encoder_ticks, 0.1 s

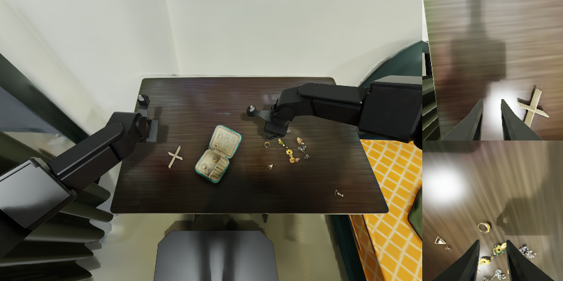R joints -59 29 96 -61 -56 26 52, 580 -193 59, 3 2 -100, 93 -36 2, 32. L joints 25 -34 -50 89 46 34 -59, 558 230 88, 37 -3 -93, -8 -100 0, 21. Torso joints 21. Base. Camera 221 24 637, 50 0 -87, 0 -100 0
1381,2378,3141,1356,1413,2342,2644,32,2332,1663,1476,3057,2570,2439,1378,21,21,0,0,2048

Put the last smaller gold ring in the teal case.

1386,2371,3144,1370,1416,2344,2636,34,2332,1663,1476,3057,2570,2439,1378,22,21,0,0,2048
